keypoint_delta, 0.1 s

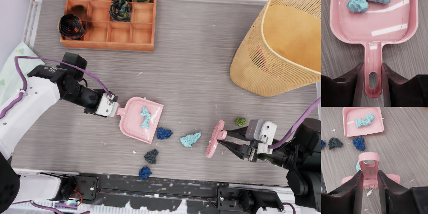R 168 559 21, -87 35 36, 39 3 92, 22. L -160 685 118, 70 69 -22, -31 2 -95, 25. Camera 751, 0 98 18, 100 0 0

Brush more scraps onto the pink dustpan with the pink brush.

R498502501502487515483484476 L498509500502505523487507475
